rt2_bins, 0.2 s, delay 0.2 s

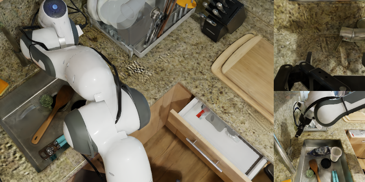R 651 517 347, 31 43 -85, -81 59 0, 88. Camera -13 4 1319, 43 9 -90, 19 -98 0

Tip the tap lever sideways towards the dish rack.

0 128 128 128 128 128 128 2
